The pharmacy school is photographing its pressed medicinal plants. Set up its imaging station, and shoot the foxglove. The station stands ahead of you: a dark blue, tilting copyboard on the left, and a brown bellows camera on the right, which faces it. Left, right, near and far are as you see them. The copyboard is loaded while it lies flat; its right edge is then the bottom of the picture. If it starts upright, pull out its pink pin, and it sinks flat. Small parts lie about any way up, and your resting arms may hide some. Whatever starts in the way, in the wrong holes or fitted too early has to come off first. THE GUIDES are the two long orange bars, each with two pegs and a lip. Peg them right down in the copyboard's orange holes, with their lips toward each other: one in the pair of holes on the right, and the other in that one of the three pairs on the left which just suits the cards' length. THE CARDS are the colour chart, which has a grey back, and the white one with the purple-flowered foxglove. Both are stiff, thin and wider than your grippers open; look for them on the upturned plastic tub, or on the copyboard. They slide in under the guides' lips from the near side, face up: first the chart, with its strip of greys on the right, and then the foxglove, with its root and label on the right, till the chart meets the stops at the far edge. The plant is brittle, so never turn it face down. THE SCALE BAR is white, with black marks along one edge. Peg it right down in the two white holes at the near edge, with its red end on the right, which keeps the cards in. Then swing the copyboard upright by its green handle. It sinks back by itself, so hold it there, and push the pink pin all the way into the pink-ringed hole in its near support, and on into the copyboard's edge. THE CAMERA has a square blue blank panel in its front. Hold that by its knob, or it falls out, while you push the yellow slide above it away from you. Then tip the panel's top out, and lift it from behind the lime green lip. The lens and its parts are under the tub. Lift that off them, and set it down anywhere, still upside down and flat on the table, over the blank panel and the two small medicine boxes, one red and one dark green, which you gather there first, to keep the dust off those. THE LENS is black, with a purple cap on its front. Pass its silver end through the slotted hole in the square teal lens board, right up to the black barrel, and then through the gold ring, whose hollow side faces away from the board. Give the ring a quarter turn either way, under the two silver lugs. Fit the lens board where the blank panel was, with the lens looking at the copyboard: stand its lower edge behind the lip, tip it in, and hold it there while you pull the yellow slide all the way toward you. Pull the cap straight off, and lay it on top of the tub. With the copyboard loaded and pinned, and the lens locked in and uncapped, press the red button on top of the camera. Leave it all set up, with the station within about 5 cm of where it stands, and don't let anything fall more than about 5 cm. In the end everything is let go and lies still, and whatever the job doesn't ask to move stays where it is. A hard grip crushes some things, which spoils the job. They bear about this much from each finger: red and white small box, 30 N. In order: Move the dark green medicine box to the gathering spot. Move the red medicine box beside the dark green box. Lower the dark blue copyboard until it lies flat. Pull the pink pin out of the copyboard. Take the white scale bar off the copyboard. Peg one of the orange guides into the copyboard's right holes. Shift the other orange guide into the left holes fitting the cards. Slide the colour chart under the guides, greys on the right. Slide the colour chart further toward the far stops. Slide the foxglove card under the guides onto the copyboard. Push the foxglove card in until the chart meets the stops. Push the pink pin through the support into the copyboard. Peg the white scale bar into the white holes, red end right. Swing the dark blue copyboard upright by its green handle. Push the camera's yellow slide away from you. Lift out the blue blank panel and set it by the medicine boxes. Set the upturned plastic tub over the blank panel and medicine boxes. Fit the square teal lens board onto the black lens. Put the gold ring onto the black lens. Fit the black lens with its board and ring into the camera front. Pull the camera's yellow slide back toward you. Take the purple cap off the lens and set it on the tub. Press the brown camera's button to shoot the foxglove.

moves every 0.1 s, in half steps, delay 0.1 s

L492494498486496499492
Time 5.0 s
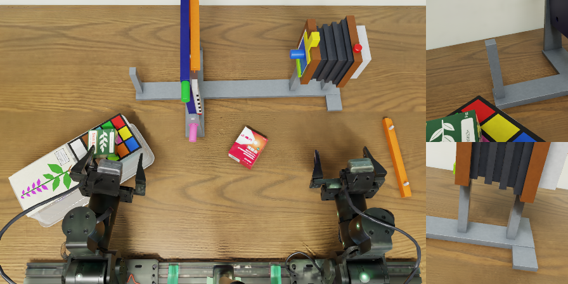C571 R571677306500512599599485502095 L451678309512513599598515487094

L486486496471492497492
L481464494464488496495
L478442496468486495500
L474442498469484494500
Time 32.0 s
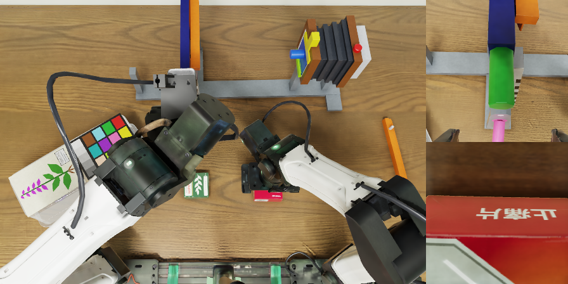C571 R536717296500600500600500499083 L489644318501565576600497502041

R485446524511500508500
R491418516508502507500
R502404499508502502500
R510406490507500501500
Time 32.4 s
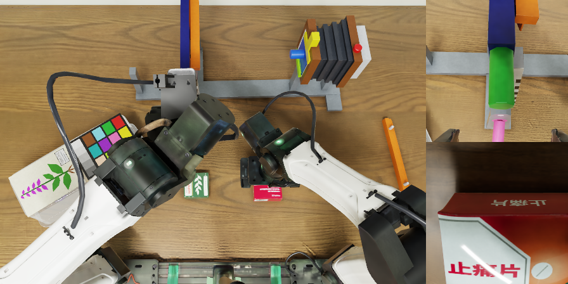C571 R534708298498600503600502499083 L489644318501565576600497502041

R518442488520500499500
R518472500533500498500
R523496501537502494500
R531512499536506490500
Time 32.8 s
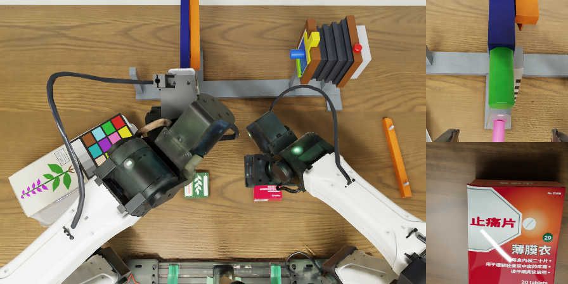C571 R535696298494598517600505502083 L489644318501565576600497502041

R524514503537508489500
R518510504540508490500
R497504511543508491495
R482502514543510491495
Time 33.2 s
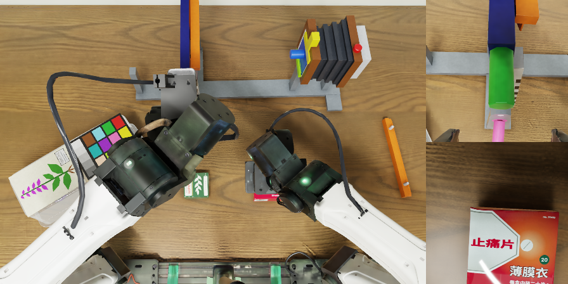C571 R534695299494592539600505505083 L489644318501565576600497502041

R465502519540512490494
R459504522536514490494
R464510522529516491494
R457504525528516492494
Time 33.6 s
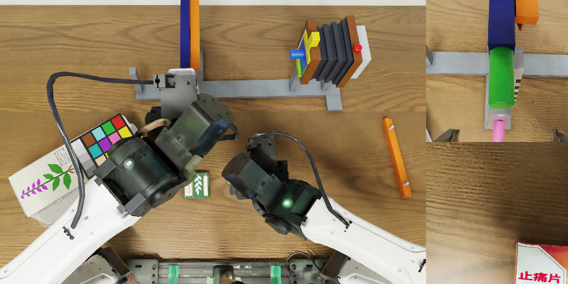C571 R524693302494582558600503507074 L489644318501565576600497502041

R444492530528514497494
R434486533529512498494
R432484534527512499494
R433488531527510499494
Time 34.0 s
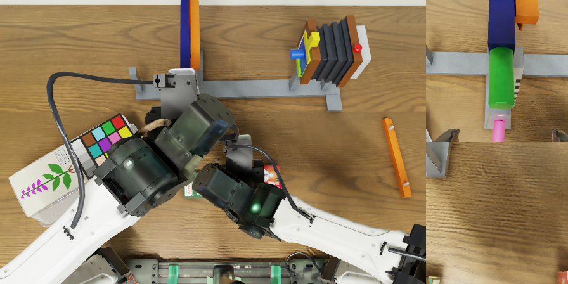C571 R513693305496574567600500506066 L489644318501565576600497502041

R436488529525510500494
R459494522520510499494
R468494521517510498494
R470496520515508499494
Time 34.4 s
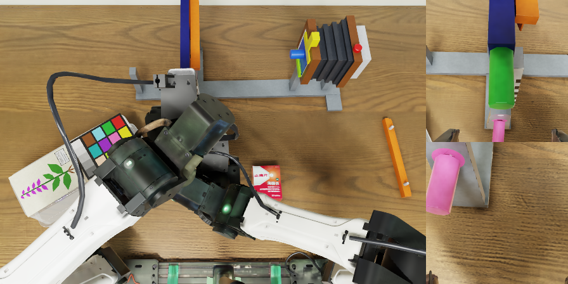C571 R502691308496567574600500505057 L489644318501565576600497502041

R466496518515508499494
R472500515513506500494
R478502514512506501494
R484502513509506500494
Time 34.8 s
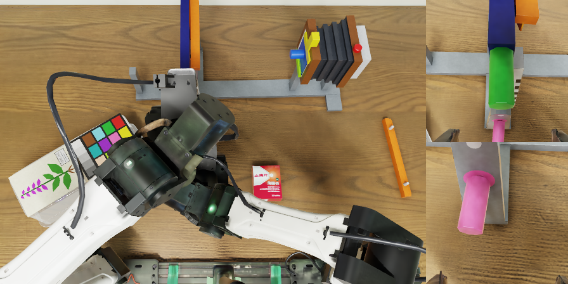C571 R496690310496562578600500505049 L489644318501565576600497502041

R485502510508506498494
R485504510508506498500
R487506509508506498500
R489508508508506498500
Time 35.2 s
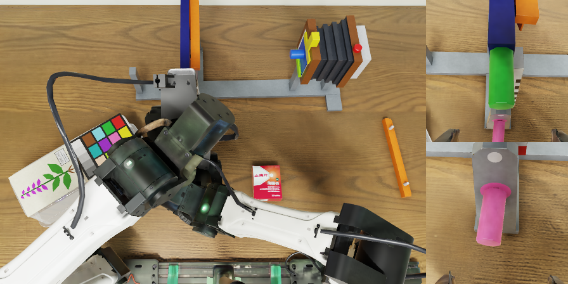C571 R493689311497560580600500504042 L489644318501565576600497502041

R492506506506506499500
R497506506506506499500
R498506505504506500500
R500510504504506500500
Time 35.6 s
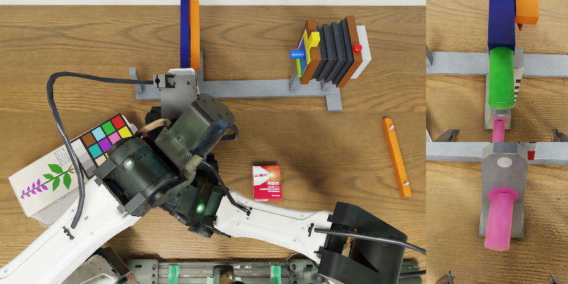C571 R492688311497559581600499504042 L489644318501565576600497502041

R500510504
R502510504
R502508504
R501504502
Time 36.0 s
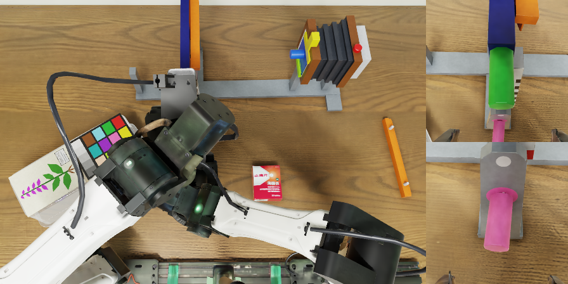C571 R492689312498558581600499503042 L489644318501565576600497502041

hold
hold
hold
hold
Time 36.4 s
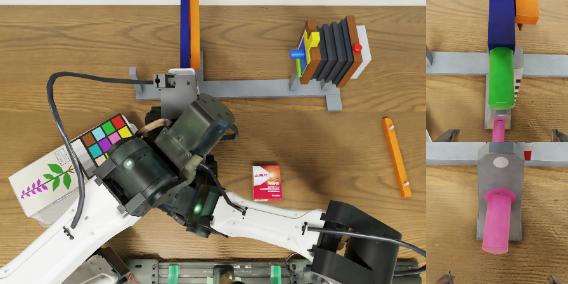C571 R492689312499557582600499501042 L489644318501565576600497502041

L500510518
L503518530502500499500
L502528533
L504536525496506505500
L508536523494506506500
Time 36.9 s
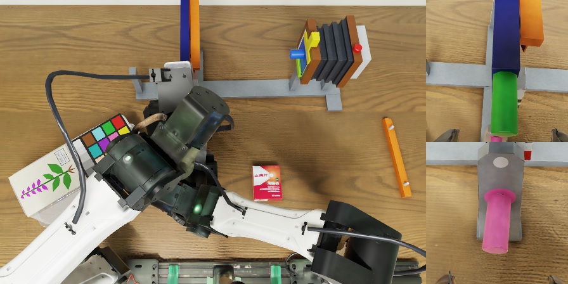C571 R492689312499557582600499501042 L488644322501562578600493504041

L509536520492506506500
L509534518492506506500
L508530511494506506500
L508528511494506506500
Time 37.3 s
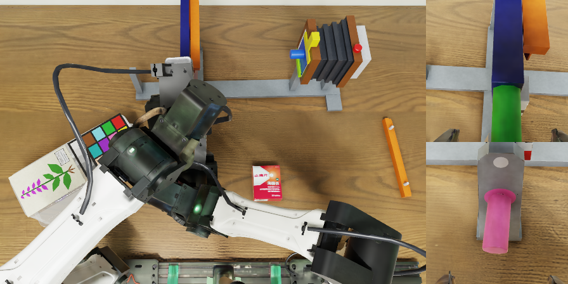C571 R492689312499557582600499501042 L488646325501562578600494504041

L507528512494506506500
L508530514493506504500
L508530511493506504500
L508526507494504506500
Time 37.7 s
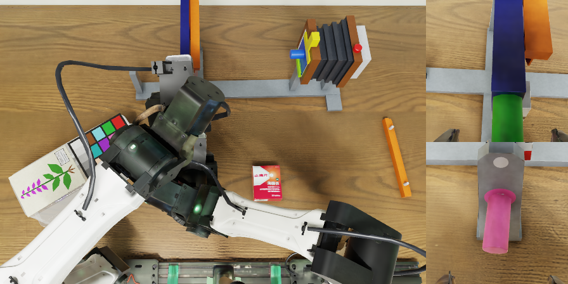C571 R492689312499557582600499501042 L488648327501562578600494503041

L508522502494504506500
L508520502496504505500
L506520503496504505500
L506520503496504505500
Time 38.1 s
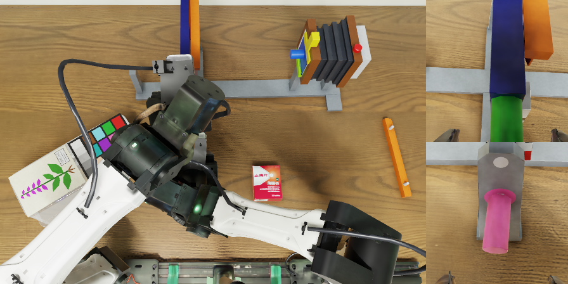C571 R492689312499557582600499501042 L488649328501563578600494503041

L505516502495504503500
L504510500
L502504499
hold
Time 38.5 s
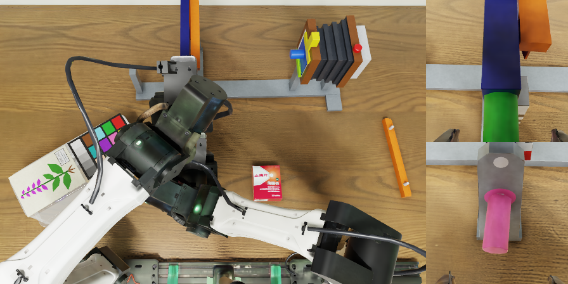C571 R492689312499557582600499501042 L489651328502564577600495501041

hold
L498500501500500500468
L500500500500500500468
L500500500500500500486
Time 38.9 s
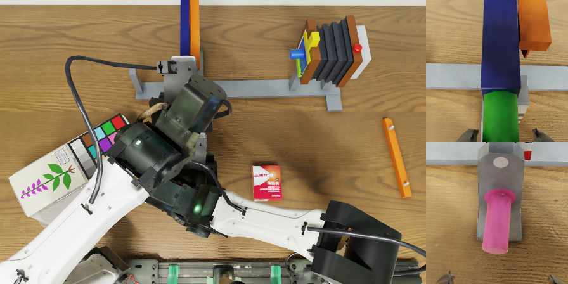C571 R492689312499557582600499501042 L489651328502565576600496501019

L502500499500500500494
L502500499500500500493
L502500499500500500493
hold
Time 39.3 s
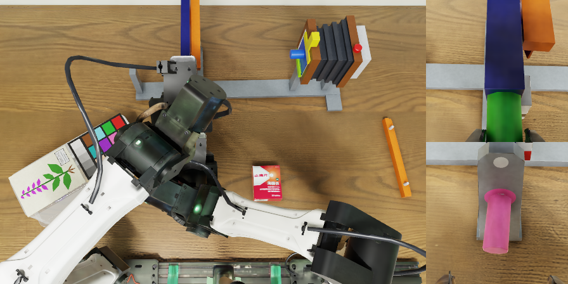C571 R492689312499557582600499501042 L489651328502565576600496501016

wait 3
L506500499500500504490
L512500498499500507490
L513498500500500509490
L516498500501500511490
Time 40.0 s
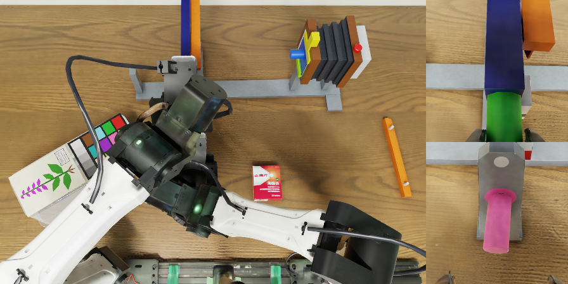C571 R492690312499557582600499501042 L489651328501565576600496501016

L519498501500500513490
L516498500501500511490
L512498501502500508490
L512498501
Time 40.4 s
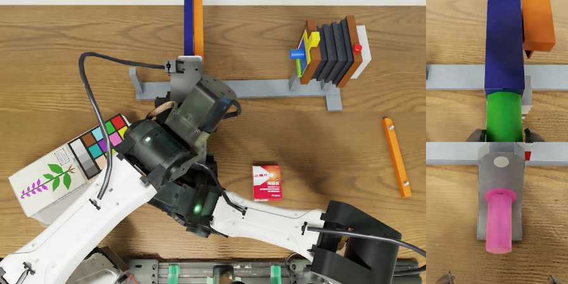C571 R492690312499557582600499501042 L490651328499565576600500502016

L510500502
L510500502
L511500499
L509500500
L510500502
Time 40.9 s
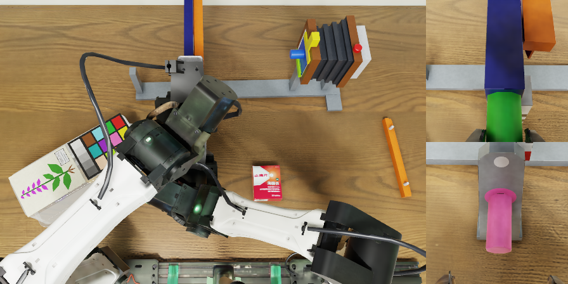C571 R492690312499557582600499501042 L490651328498565576600501502016

L509498500
R502512521501500502500 L509500500
R503522539503500505500 L510498502
R509532543501500502500 L510500502
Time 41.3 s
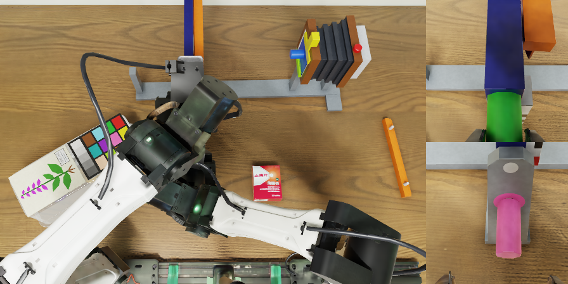C571 R490689313496556583600504502042 L490651328498564576600501502016

R523536535496502493500 L510498502
R522534529496502493500 L509500500
R516528526 L512500501
R518528525 L510500502
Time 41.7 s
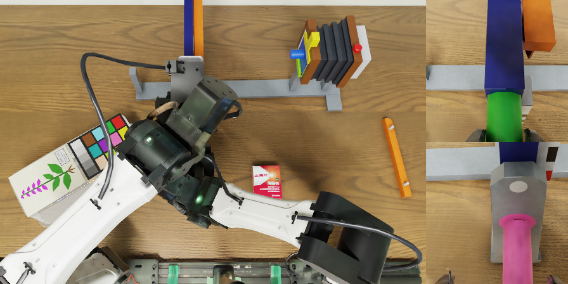C571 R489692319495555584600506502042 L490651328498564576600501502016

R518526522497500495500 L509500500
R518522517 L509500500
R519520515497502495500 L509500500
R517522516496502493500 L509500500
